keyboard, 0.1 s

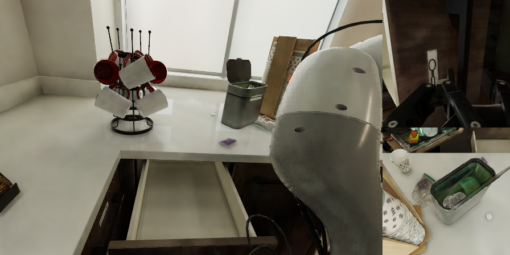R 68 514 235, -8 57 81, 5 82 -57, 41. Camera 394, 5 43 90, 99 -11 0

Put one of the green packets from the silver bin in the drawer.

> x1
